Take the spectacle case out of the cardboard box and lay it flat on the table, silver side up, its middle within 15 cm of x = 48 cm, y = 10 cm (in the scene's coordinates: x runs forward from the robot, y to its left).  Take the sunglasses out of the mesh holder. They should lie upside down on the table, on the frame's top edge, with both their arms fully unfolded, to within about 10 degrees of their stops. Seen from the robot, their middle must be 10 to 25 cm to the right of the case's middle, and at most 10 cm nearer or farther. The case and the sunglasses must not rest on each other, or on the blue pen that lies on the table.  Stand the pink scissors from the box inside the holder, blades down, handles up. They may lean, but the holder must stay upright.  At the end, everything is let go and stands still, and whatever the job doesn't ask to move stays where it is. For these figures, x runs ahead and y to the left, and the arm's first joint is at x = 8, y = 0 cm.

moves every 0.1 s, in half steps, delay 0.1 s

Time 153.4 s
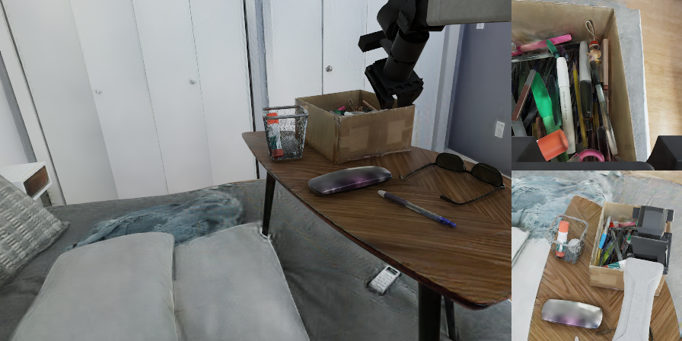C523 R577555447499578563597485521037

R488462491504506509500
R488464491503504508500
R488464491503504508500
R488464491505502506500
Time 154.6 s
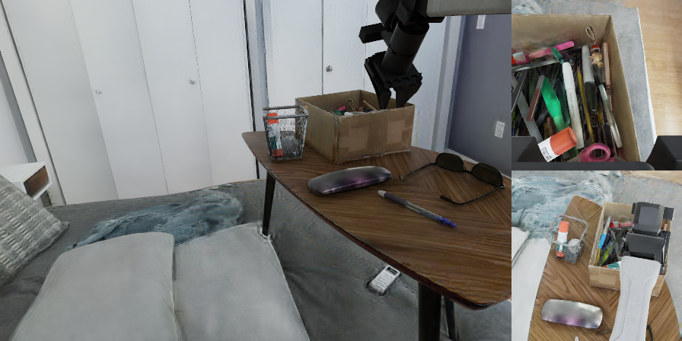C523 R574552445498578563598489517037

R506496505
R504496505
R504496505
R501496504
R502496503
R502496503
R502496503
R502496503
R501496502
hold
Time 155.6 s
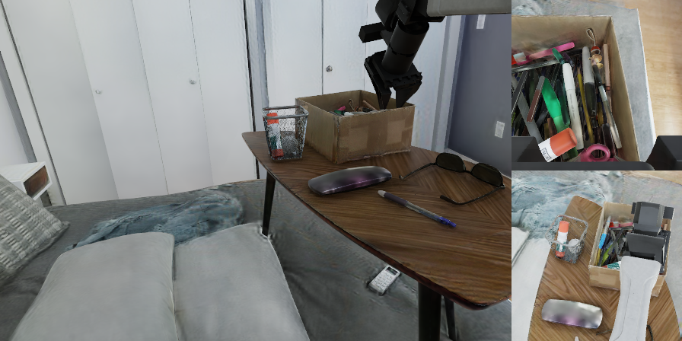C523 R574551445498577563598488517037

hold
hold
R502506503502506496500
R502512506504512492500
R502516506503514490500
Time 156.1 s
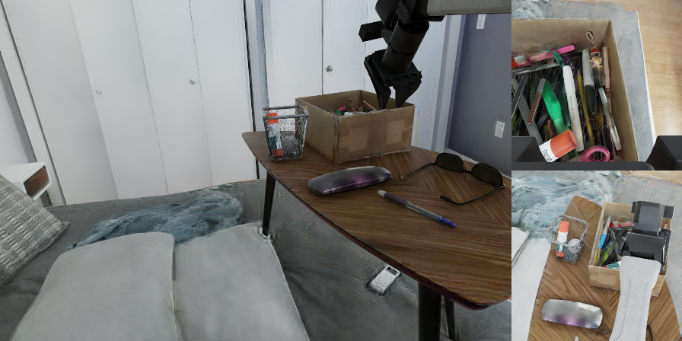C523 R574550446498576565598488517037

R505524504500516490500
R501530502500514493500
R497540500497512492500
R495552496494510495500
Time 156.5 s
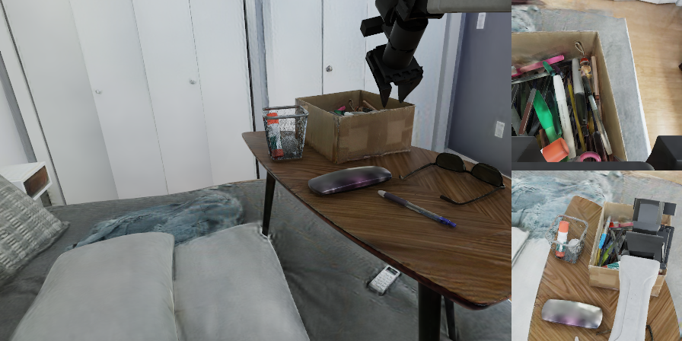C523 R576548448504573568598484511037

R496558495491508494500
R496558495491508494500
R497560492489506496500
R495560494489506496500
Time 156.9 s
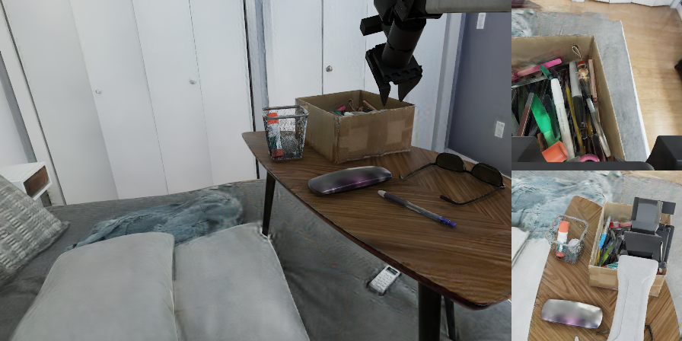C523 R576547448506572569598483509037

R494560492489504496500
R494560492489504496500
R494562492489504496500
R493560490488504497500
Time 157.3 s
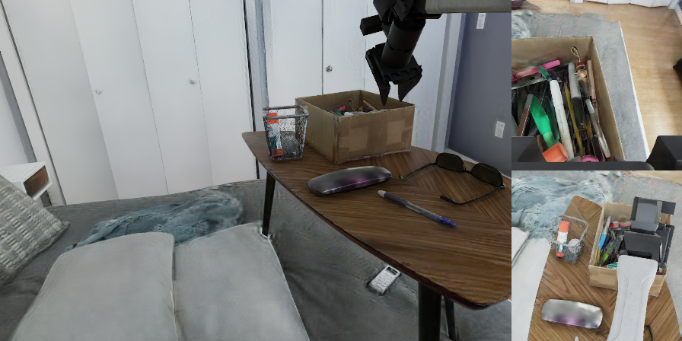C523 R576548449507572569598483508037

R497554492488502497500
R501536494492502499500
R502508499
R503494500
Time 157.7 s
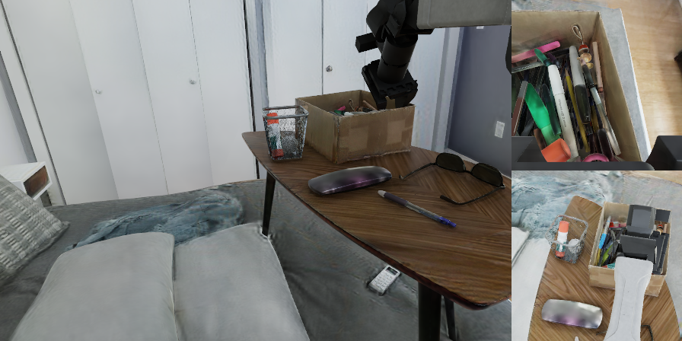C523 R575556447509575565598482508037

R503494500
R503494500
R503494500
R503494500
R501494502
R500494500
R500494500
R500494500
R498494501
R498496501
R498494501
R498494501
R498494501
R498494501
R500496503
R499498506
R499498508
R497504512
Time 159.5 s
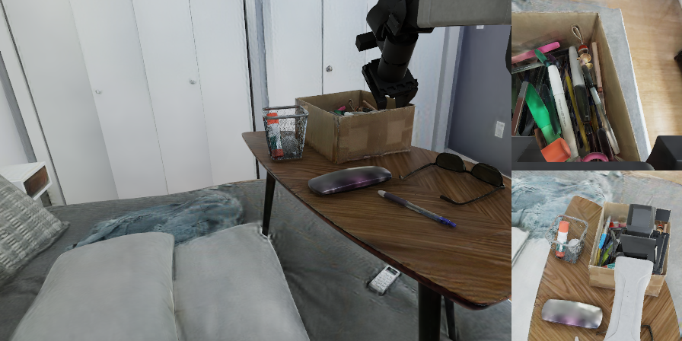C523 R575554447509575566598482507037

R497520510
R499534506
R500536503
R501532504
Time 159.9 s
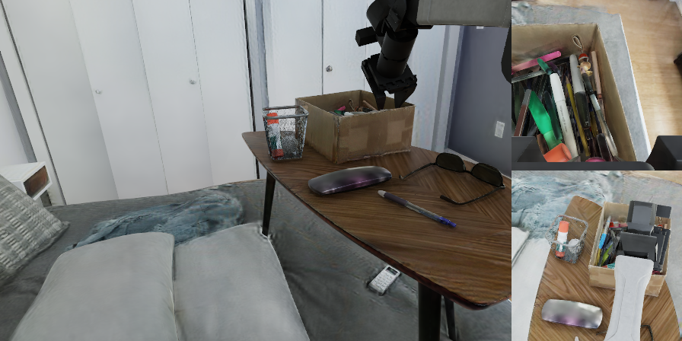C523 R575553449508574567598483507037

R500526503
R500522503
R500520503
R500520503
R500520503
R500520503
R500520503
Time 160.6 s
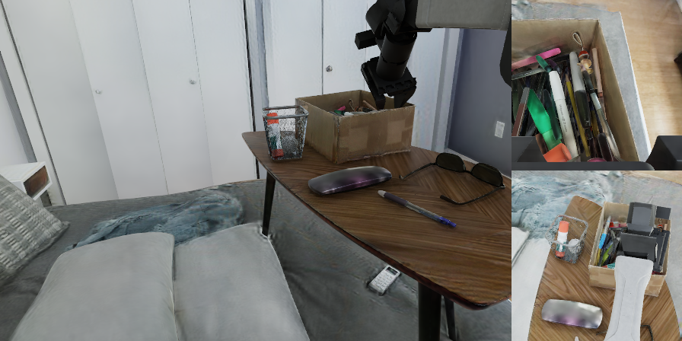C523 R575554449508574566598482507037

R500518503
R501512502
hold
R500492503
